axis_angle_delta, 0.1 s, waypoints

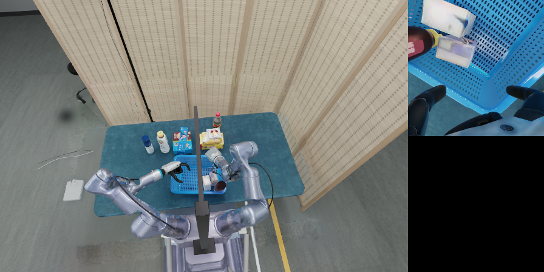R 385 -97 169, -6 -12 -99, 87 47 -11, 75, tips 7 81 133, 0 143 143, -14 79 96, -27 82 77, -43 81 68. L 295 83 202, -47 -77 -43, 84 -54 5, 75, tips 8 80 132, 23 142 144, 25 77 89, 38 78 75, 54 78 64. Camera -197 0 1331, 56 -4 -83, -8 -100 -1

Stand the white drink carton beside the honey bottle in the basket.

right position: 0.6 -1.6 0.2; rotation: 0.13 -0.11 0.99 3.7; gripper: 8.2; thumb: 0.0 0.1 -0.1; index: 0.0 -0.1 0.0
left position: 0.1 0.0 0.0; gripper: 8.0; thumb: 0.0 0.2 -0.1
